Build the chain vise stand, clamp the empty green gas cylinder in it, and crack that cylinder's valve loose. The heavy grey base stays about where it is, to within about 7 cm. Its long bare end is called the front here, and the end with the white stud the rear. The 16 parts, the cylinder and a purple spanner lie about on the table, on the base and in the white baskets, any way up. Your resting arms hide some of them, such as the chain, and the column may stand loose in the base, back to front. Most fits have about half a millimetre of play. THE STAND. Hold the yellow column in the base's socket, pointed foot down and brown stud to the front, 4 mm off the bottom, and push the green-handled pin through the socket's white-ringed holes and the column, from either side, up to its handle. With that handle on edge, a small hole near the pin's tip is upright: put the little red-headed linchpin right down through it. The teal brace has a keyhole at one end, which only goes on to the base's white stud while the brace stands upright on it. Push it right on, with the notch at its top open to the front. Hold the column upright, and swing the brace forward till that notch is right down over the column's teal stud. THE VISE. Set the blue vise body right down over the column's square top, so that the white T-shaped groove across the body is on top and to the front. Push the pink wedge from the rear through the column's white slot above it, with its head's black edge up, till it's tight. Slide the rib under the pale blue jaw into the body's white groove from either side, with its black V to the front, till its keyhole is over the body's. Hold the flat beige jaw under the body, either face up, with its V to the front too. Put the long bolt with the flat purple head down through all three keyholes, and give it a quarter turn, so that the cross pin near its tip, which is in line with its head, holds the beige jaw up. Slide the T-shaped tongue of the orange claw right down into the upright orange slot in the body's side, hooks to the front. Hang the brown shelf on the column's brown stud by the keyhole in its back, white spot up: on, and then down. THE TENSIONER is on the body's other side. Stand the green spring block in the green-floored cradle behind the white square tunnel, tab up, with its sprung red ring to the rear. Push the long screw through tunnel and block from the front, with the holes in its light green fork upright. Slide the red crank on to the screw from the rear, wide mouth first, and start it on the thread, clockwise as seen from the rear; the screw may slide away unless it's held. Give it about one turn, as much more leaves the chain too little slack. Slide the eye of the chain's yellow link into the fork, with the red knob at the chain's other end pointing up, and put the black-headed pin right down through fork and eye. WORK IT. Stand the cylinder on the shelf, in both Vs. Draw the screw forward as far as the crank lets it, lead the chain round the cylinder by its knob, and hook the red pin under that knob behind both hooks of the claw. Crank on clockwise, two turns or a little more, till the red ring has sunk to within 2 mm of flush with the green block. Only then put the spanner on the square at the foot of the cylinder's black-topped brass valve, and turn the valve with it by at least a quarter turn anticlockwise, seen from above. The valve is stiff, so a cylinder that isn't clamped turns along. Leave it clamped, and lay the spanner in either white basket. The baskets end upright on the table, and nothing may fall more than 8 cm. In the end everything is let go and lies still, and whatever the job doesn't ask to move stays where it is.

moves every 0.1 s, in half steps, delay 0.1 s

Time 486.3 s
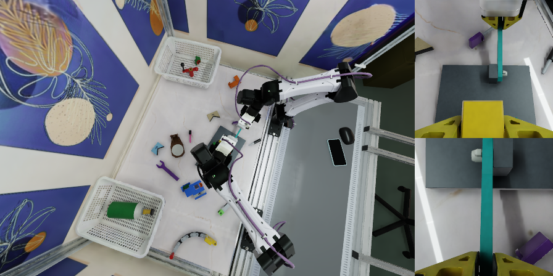C576 R545696314478590463415501552008 L519669283537565566586501450022

R508484515508500501500
R507486517508500501500
R508486515508500501500
R508486515506500501500
R504484511
R501484504
R496484499504502501500
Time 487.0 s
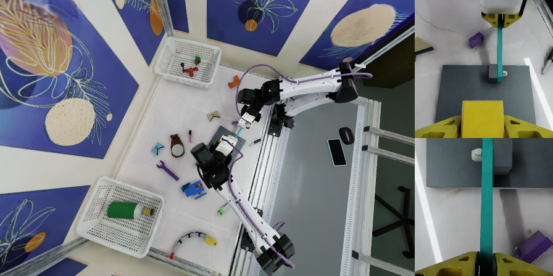C576 R546695314478590463415500552008 L519669283537565566586501450022

R496484497
R495482495502504502500
R491478494
R489474492499502504500
R487470492
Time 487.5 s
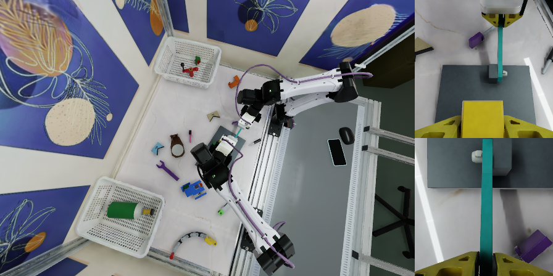C576 R546694314478591464415501553008 L519669283537565566586501450022

R485470490497502506500
R484472487495502507500
R482472485495502507500
R481470483492500509500
R479468478492500509500
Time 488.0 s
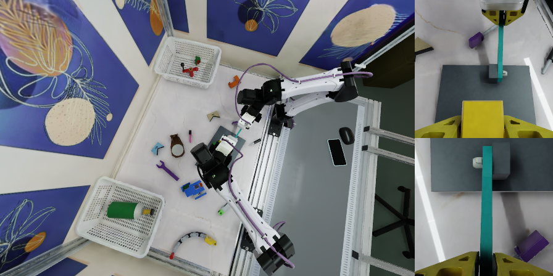C576 R545692313478591464416501554008 L519669283537565566586501450022

R480468476490500509500
R478468474490500511500
R476468474488498510500
R474468471488498512500
R473466469486498514500
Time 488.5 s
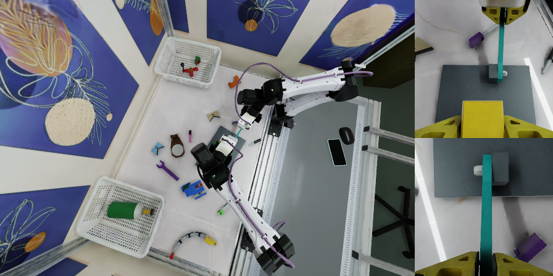C576 R545690312478591464416502555008 L519669283537565566586501450022

R471466467486498514500
R469466465483496516500
R466464460483496516500
R464464458481496517500
R463464455479494517500
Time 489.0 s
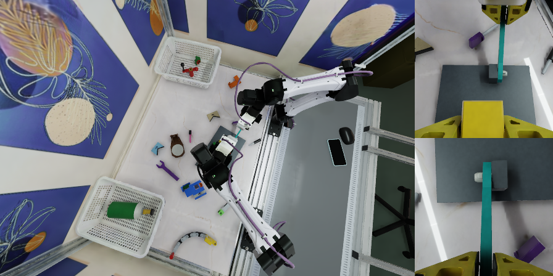C576 R544688310478590463417502556008 L519669283537565566586501450022

R463466455479494517500
R461466453479494519500
R458466449476494520500
R456466448474494520500
R500500500500500500500
